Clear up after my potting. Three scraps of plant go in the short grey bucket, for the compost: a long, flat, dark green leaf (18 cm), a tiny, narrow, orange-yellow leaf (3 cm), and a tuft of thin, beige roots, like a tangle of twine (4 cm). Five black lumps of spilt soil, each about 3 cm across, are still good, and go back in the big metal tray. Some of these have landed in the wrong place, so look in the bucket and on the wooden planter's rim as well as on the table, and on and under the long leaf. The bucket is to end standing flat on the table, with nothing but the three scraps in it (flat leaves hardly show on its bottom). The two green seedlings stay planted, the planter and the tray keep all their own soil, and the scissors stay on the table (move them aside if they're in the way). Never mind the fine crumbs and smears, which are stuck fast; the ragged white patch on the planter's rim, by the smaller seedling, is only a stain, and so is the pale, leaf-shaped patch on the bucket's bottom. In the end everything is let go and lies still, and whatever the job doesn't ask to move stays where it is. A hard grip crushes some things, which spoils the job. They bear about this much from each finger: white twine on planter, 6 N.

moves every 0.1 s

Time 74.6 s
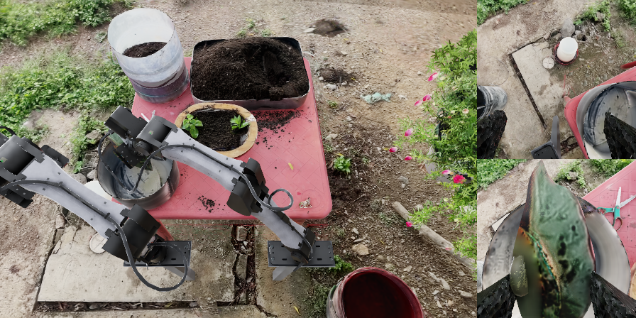C562 R420688356449581530559507581066 L376665323456587523547501588094

R478546503502497495500
R483551504501499495500
R486556504500499494500
R487561503500499493500
R485565504500499493500
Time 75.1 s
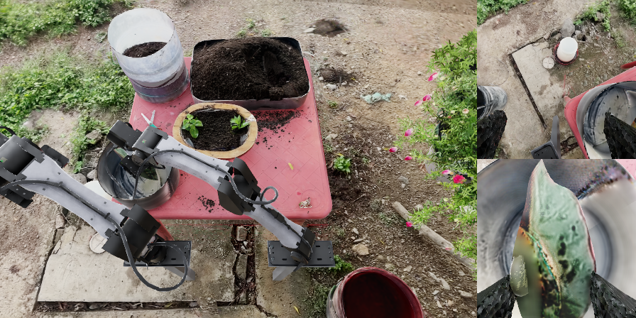C562 R419708356460588525558503581066 L376665323456587523547501588094

R486568503499499492500
R488563502499499493500
R488556502500499494500
R487535503
R485519503503499501500
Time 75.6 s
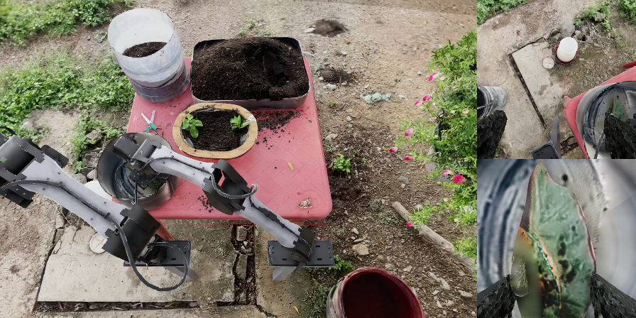C562 R420731356473594519558501581066 L376665323456587523547501588094

R484505503504499504500
R484501503504499504500
R486501503504499504500
R486501503504499504500
R487503502503499503500
